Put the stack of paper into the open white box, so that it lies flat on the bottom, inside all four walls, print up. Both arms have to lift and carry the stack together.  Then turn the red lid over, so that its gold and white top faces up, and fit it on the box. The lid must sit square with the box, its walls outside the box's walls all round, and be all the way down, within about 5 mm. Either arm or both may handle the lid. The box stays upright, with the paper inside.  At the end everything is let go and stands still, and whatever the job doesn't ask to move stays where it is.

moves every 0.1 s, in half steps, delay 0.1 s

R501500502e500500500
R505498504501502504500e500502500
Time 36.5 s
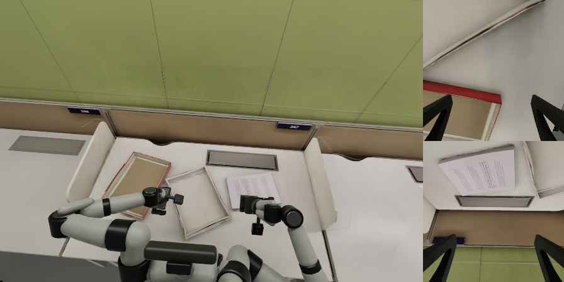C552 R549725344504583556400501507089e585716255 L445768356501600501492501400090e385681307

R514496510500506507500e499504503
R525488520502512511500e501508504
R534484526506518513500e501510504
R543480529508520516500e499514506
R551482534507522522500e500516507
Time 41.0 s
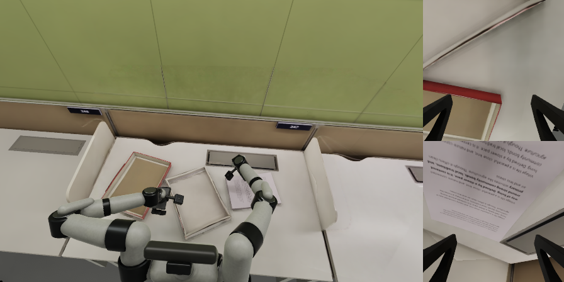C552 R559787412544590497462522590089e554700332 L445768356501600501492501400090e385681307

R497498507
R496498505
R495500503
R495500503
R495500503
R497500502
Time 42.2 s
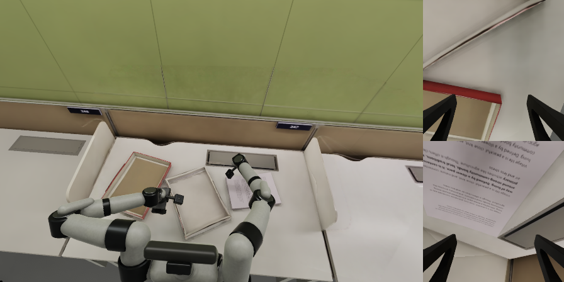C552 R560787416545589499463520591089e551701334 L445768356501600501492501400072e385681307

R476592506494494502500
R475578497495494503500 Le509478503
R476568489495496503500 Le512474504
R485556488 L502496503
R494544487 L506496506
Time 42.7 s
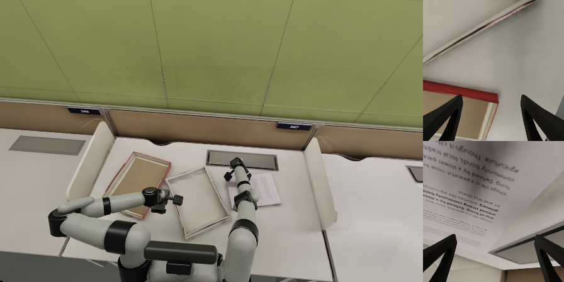C552 R559803419545589500462519590089e539714338 L445768356501600500493500400066e386679308

R491532482
R486526478
R495510482 Le509480503
R518494488 L498502497e511478502
R522490490
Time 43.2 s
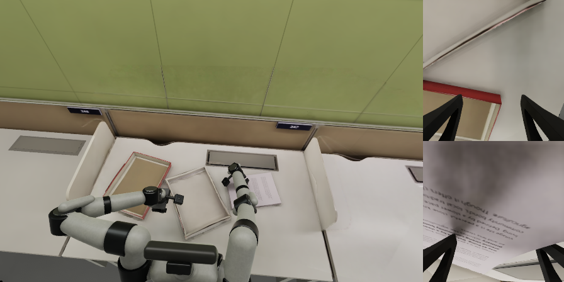C552 R556809415544590499460521589089e540717336 L445769356501600500493501400066e387677308

R512494490 L501498504
R507498481498498501500
R506498472497494502500
R510498457496490505500 Le509482503
R516498444496488505500 Le511480502
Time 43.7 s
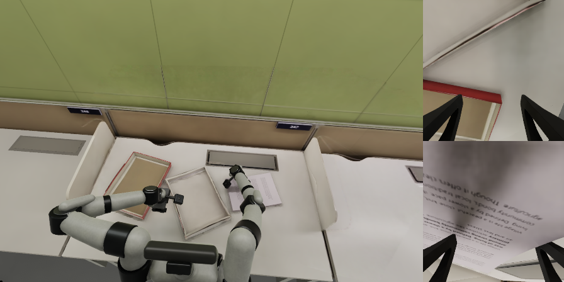C552 R556808411543590501456520588089e547714333 L445768357501600501493501400066e388676308

R522500435493486504500
R527500435492486505500
R522502435490484507500
R521504434490484507500
R514504434492482505500
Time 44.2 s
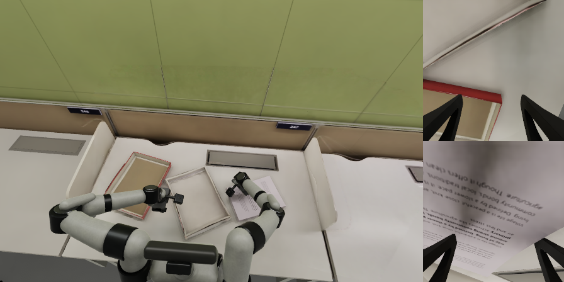C552 R558807399537593504443519580089e563709324 L445768357501600501493501400066e389674309

R510504431492480505500
R506506429491480504500 Le508484502
R506504432492482503500 Le508484502
R506504432494480502500 L514498503503508501500
R509504432493478500500 L531500504507516500500
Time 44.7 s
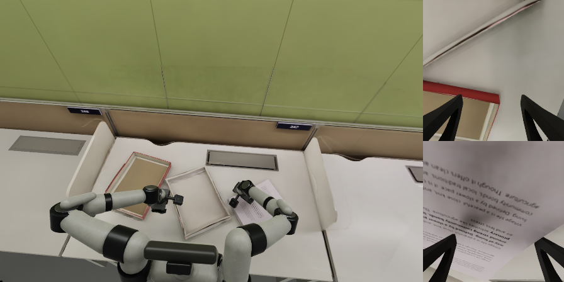C552 R558807385532594506430519569089e573703316 L445769356501600500492500400066e390673310

R513506432494474499500 L554504503509528499500
R519504433496474498500 L568508501512536500500
R521504434496474498500 L574512500512538500500
R523504433496476498500 L575510501512538500500
R525504432496476498500 L576510503513538501500e545500547
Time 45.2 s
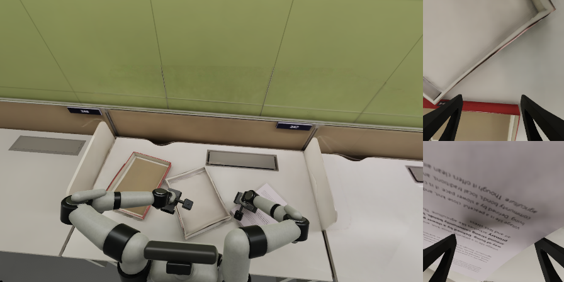C552 R560807372530594513417519552089e578697309 L459770357503600509468509406066e395675316

R525504432498476497500 L574512504513540501500e549498547
R520504454498484497500 L545506504508526502500
R521504455496484498500 L545506507508522502500
R521502451499478498500 L552510507511528502500
R522506450496484498500 L546510501508524502500
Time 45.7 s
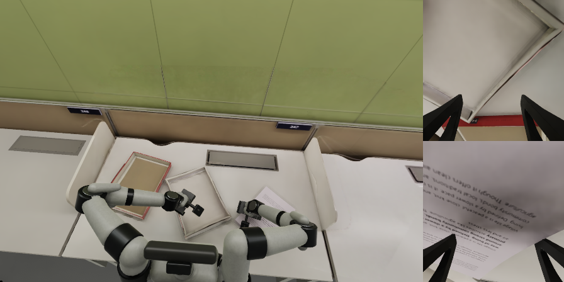C552 R563807362528594520409519537089e582692303 L475772358506599516445517418066e403676325

R531504456497484495500 L547510498507524503500
R533504455499478496500 L554514506509528503500
R533506452498484497500 L549512502508526502500
R532506460495490496500 L550512496507526503500
R524504470496490498500 L552516502509526503500
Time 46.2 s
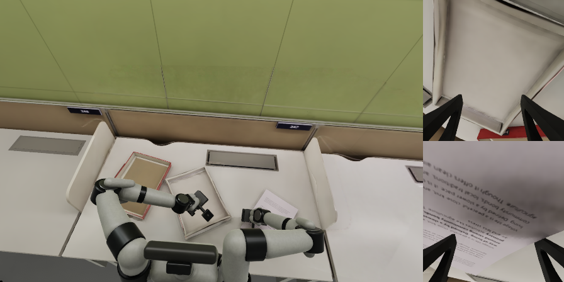C552 R568807354525593526405519523089e583688297 L489773359511597522429523433066e412679332

R520504473496492498500 L552514502508524502500
R511504476496496498500 L556514497507526503500
R500500486 L558518501508528505500
R498500489 L552518500508524505500
R497486488 L556518495508526505500
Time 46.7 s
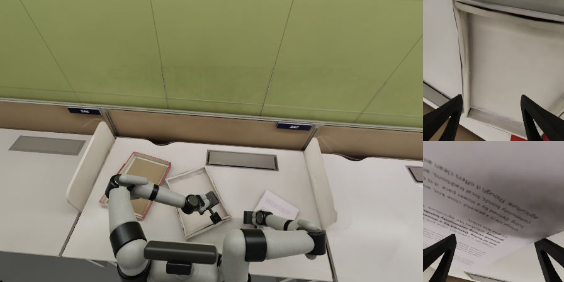C552 R569807353524593528404520518089e584686295 L504775361516595527417528451066e422682338

R495468489 L557522499508528505500
R496462493 L554520498508526505500
R519452492504504502500 L554520498509524503500
R535446484507508507500 L558520501509526503500
R545446481507508507500 L554520498508526505500
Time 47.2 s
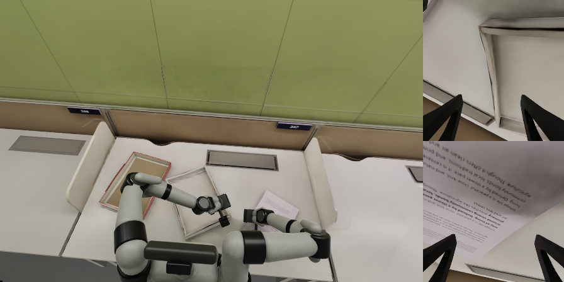C552 R569799352523593529403518519089e584681292 L520778361522593530409531472066e434685342

R556458483508510512500 L556518497508526505500
R561472480509512518500 L558520501509526503500
R567480475509516518500 L558520501509526503500
R580488477511518517500 L559520500509526503500
R577494479511516521500 L563520502509528503500
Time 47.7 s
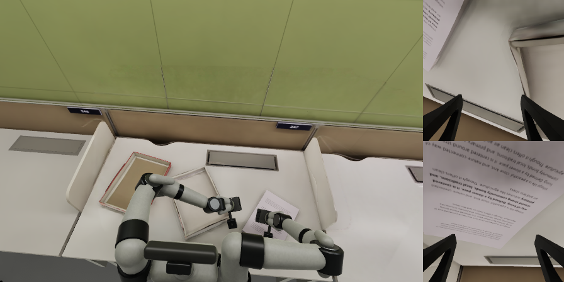C552 R582790349513592536404503528089e585673281 L535781362527591532405531494066e446689343

R571500478509516518500 L559520500508526502500
R571506473509516518500 L562518500510526501500
R569508477510516520500 L568518501511528502500
R567510475509516518500 L562518500509528503500
R550510477506512513500 L559518495507526503500
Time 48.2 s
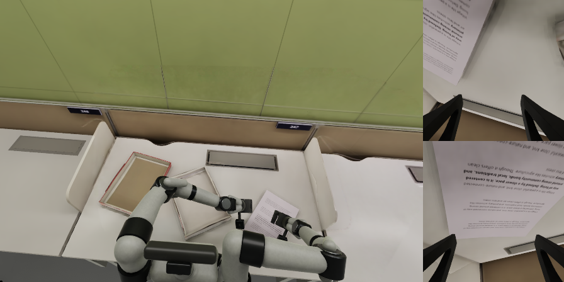C552 R599789346502589545409483538089e586673278 L551785363534589532406530517066e459693342

R531510485504508509500 L552518500507522503500
R522508490503506508500 L546514501508520502500
R522506493503506505500 L537512498506518501500
R515508493502504506500 L527512497504514502500
R507506496 L517510501504510502500
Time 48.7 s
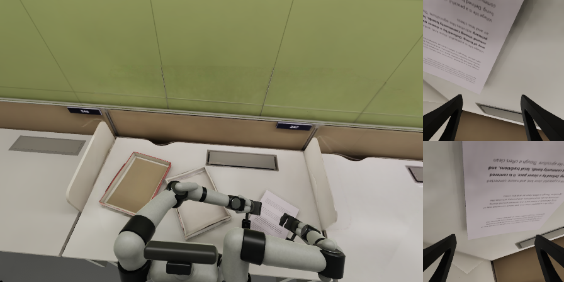C552 R607790343499587549413476542089e586675279 L564787363538587530410529532066e469697339

R502506496 L514508500504510502500
R498504497 L512510500504508502500
R498504497 L508508502504508502500e509512496
R499504496 L507508500502508503500
R499504496 L505506504
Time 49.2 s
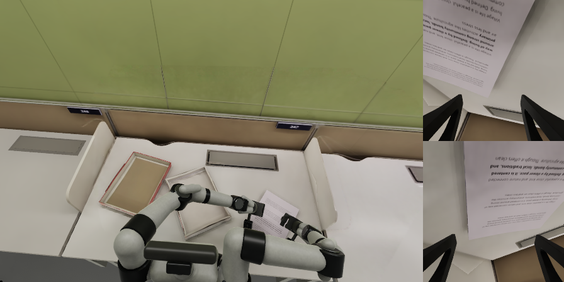C552 R607790343499587550413475542089e586676280 L568790361540587528412528539066e473700338

R499504496 L507502510504504502500
L509502503504506502500
L507502503
hold
hold
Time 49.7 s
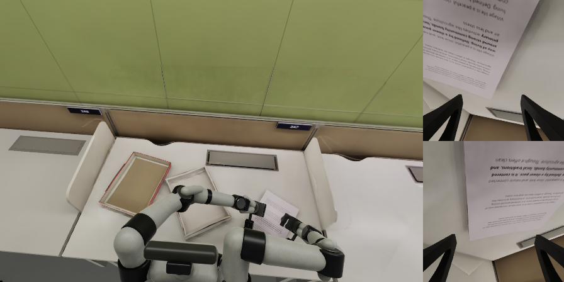C552 R607791343499587549413474543089e586676280 L569790362540587529412526541066e474701337

L498500504
L496500505
hold
hold
hold
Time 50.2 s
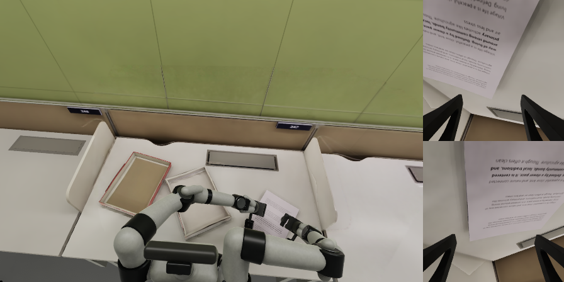C552 R607791343498587549413474543089e586676280 L570790363540587529413526541066e475701337

hold
hold
hold
R501512497500508500477 L507514503500508500500
R502526492500516500477 L514528510500516500500
R502546489501520497488 L520546513500518500500
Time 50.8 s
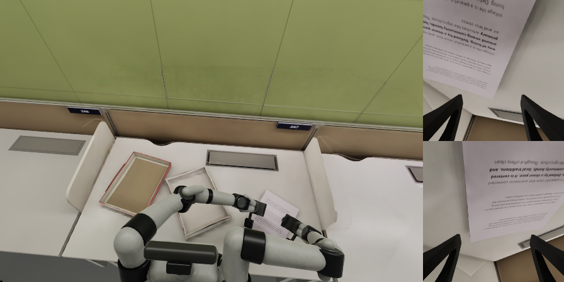C552 R608792343499587549415474546071e587677280 L570791364541587528414526545066e477701335

R501556487499520498500 L522552505499518498500
R497554488499516498500 L526548495499516498500
R502534492499510498500 L522528490497510499500
R505526497 L519522485496504498500e521524481
R507524503 L516520485e503526498
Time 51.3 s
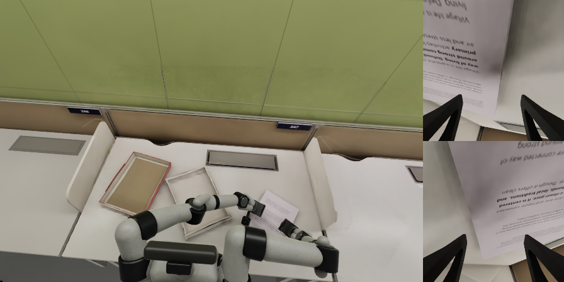C552 R607802340505587548421474556065e587683283 L572802368542587524420524555066e487709327

R502524506 L504528488
R498518508 L496528493
R502508506 L498516497
R503506505 L506508494
R504506507 L505508497e487522506
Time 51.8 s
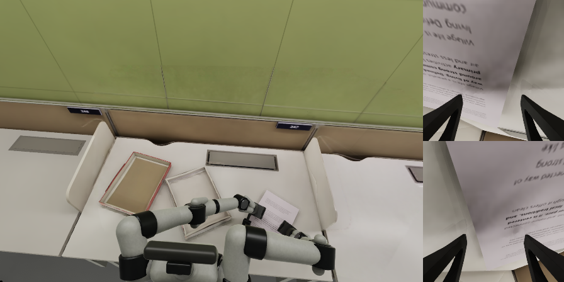C552 R607807340506588547422475557065e587687285 L573807366543587523420525555066e488714327

R503504508 L502508496e484526508
R502504506 L497512499
R503506505 L489522505
R503504505e505508492 L491516501e487526502
R503504505e505508492 L503506493e484528501
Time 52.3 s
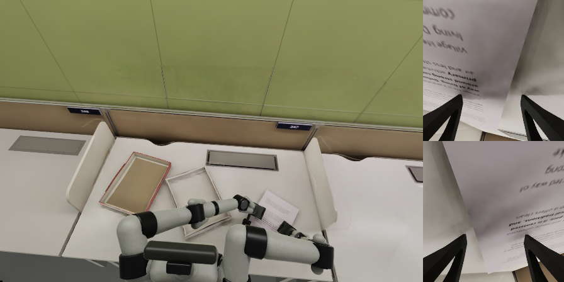C552 R607809341506587548422474557065e587689286 L574808366544587522421526556066e486717328

R502506496 L496514498
R504508488 L486520504
R502502496 L493512500e494512499
R502502496 L494508499e493512500
R503502498 L494508499
